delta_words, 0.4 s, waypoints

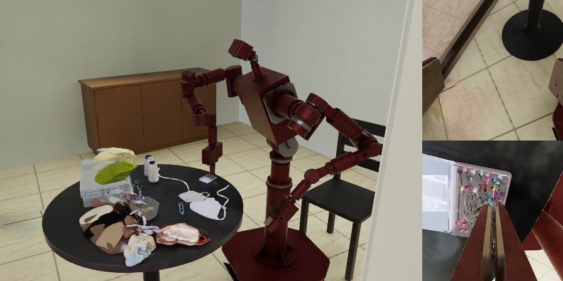R 7 816 1769, 0 100 0, 48 0 88, 0. L 251 903 1404, -65 73 -21, -7 23 97, 74. Base. Camera 850, 0 34 94, 100 0 0

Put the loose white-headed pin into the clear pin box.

R left 5 down 8 cw 1 open 13 L right 0 B500500500
